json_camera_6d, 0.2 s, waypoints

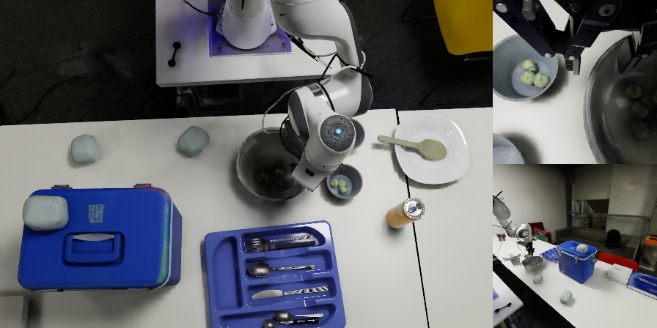R 175 24 1179, 0 25 97, -99 14 -4, 45. Camera 1248, -1 -28 -96
{"arm": {"position": [0.175, 0.024, 1.179], "rotation": [0.144, 0.959, -0.246, -0.990, 0.139, -0.037], "gripper": 0.045}}

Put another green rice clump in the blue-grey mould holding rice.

{"arm": {"position": [0.094, -0.031, 1.187], "rotation": [-0.151, 0.950, -0.273, -0.989, -0.143, 0.048], "gripper": 0.045}}
